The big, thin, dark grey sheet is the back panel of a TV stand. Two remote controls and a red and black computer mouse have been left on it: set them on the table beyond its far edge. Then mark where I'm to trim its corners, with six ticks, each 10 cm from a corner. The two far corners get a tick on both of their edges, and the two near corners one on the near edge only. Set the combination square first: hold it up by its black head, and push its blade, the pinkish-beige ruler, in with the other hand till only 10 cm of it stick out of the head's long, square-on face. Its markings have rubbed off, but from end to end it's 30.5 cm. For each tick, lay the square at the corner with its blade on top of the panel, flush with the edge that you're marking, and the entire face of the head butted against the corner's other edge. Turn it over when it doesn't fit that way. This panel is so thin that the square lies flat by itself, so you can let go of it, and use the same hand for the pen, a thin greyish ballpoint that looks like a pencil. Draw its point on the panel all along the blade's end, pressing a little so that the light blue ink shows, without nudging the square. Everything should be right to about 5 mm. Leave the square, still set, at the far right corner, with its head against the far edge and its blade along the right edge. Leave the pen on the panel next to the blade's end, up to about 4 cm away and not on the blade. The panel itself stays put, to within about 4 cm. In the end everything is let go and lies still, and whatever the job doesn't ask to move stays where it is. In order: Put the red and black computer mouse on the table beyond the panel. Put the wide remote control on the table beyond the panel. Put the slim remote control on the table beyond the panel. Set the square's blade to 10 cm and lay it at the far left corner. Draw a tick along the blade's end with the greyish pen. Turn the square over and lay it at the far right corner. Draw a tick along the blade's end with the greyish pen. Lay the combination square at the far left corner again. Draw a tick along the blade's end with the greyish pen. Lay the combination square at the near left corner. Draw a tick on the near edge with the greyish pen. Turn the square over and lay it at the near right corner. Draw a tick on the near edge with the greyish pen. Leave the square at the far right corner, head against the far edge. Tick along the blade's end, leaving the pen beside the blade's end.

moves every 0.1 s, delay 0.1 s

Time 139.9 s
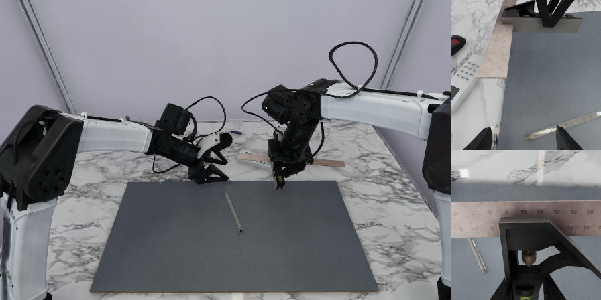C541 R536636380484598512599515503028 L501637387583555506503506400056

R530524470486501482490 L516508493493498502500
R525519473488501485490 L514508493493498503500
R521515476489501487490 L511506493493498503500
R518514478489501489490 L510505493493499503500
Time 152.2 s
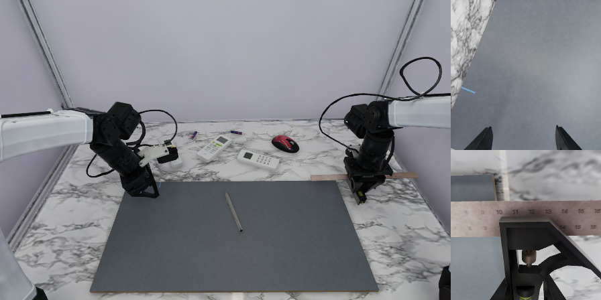C541 R592651379503600500600497499028 L451639372537592513541496409055

R498520511502500504490 L474489488499492508500
R497518511502501504490 L477492487499493508500
R496518511502502504490 L477493485498493508500
R495518509501502504490 L479492488499493507500
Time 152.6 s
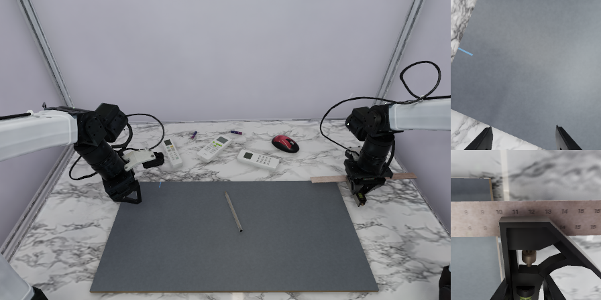C541 R593653380503600502600497501028 L441637365525596511547497412055

R495518508501502503490 L483492492500494505500
R495517508500502503490 L487493494500495504500
R496516508500502503490 L491494496501496503500
R496515508500502503490 L494494498501496502500
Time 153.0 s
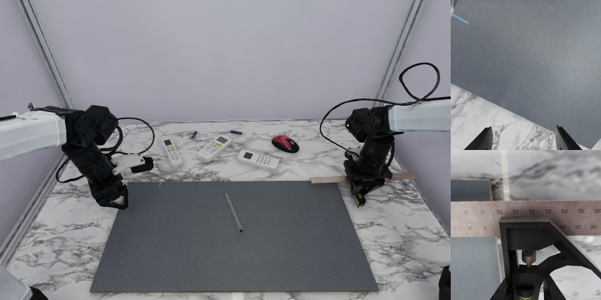C541 R593654380503600502600497501028 L435636361519598508550498414055

R495515508500502503490 L496494499502496502500
R496515508500502503490 L496494501502496501500
R496515507500502503490 L497494501502496501500
R496513505499502503490 L497494502502496501500
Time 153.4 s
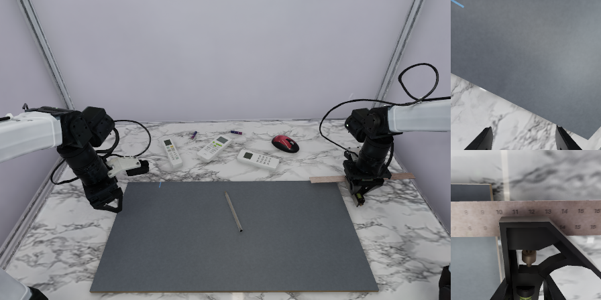C541 R593655381502600503600498501028 L432636359516598507551498414055

R496508502499502503490 L499495503502497500500
R497502500 L501495505503497500500
R498499499 L503495506503497499500
R499498499 L505495507504497499500
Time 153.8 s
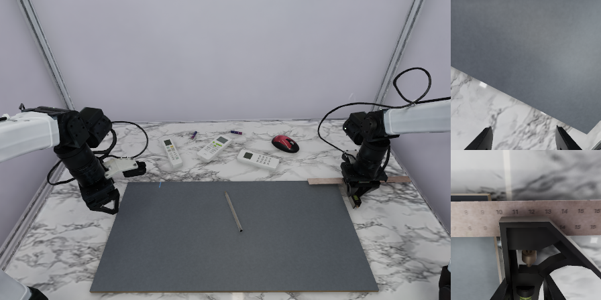C541 R592658383500600502600500499028 L431636358514599506552498415055

R500498499 L505495507504497498500
R500498499 L505495508504497498500
R500498499 L506495507503498498500
L505496507503498498500
